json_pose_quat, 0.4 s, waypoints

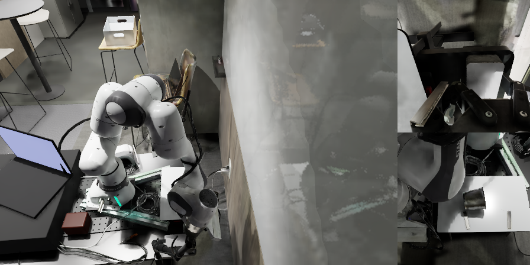R 312 -230 16, -26 0 -97, 0 -100 0, 62. Camera 341 -699 1103, 4 73 -69, 100 -6 0
{"arm": {"position": [0.312, -0.230, 0.016], "rotation": [0.001, -0.992, -0.002, 0.129], "gripper": 0.062}}

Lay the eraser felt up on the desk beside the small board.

{"arm": {"position": [0.311, -0.224, 0.074], "rotation": [0.000, -0.992, 0.001, 0.130]}}
